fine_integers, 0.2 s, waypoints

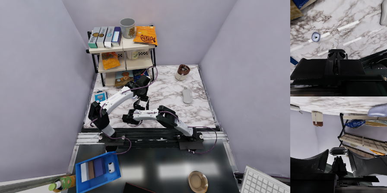R 262 53 140, 89 -33 -31, 31 94 -14, 69. L 290 47 181, 47 -27 -84, -31 -94 12, 0. Camera -166 47 964, 49 0 -87, -1 -100 0
26164,5324,14008,2045,18928,-3423,6871,29039,4701,18065,28034,-4050,7787,0

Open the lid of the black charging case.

26349,5206,13987,2060,18900,-3502,2746,28924,4682,18246,28026,-4068,7780,0
